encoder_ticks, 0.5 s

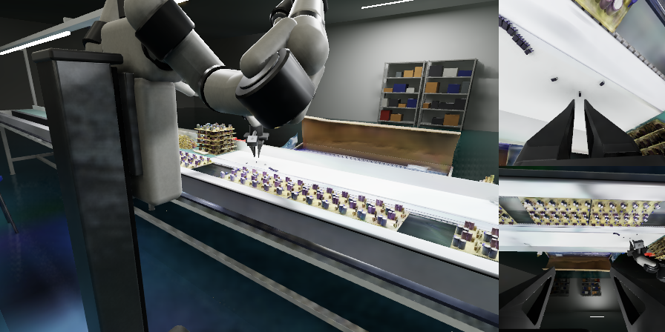R joints 47 77 108 -142 22 -68 -91, 274 -245 313, 54 1 -84, -2 100 0, 89. L joints -53 13 -50 -47 -54 -36 -63, 564 112 39, 10 5 -99, -48 88 -1, 15. Camera -376 -634 334, 74 62 -28, 64 -77 0
2578,2928,3274,428,2295,1278,1007,89,1444,2196,1482,1510,1431,1641,1328,15

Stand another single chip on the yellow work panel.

2578,2928,3274,428,2295,1278,1007,89,1449,2186,1493,1526,1415,1632,1331,16
